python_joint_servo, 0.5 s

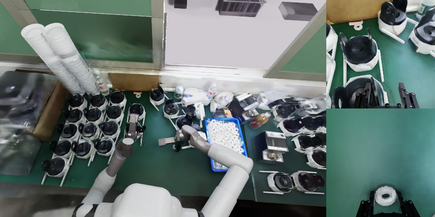R joints 84 39 -109 -92 21 37 55, 406 -135 14, -2 11 -99, 99 17 0, 41. L joints -15 14 25 -118 -64 64 59, 502 121 141, 77 -12 -63, -14 -99 2, 54. Camera 79 -39 1172, 48 1 -88, 6 -100 2
right.servo_j([1.465, 0.679, -1.899, -1.614, 0.365, 0.639, 0.968])
right.gripper.move(0.041)
left.servo_j([-0.257, 0.252, 0.443, -2.060, -1.113, 1.118, 1.033])
left.gripper.move(0.054)

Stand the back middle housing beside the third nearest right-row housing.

right.servo_j([1.556, 0.709, -1.880, -1.677, 0.378, 0.676, 1.047])
right.gripper.move(0.000)
left.servo_j([-0.874, 0.442, 0.834, -1.593, -1.080, 1.067, 0.248])
left.gripper.move(0.056)
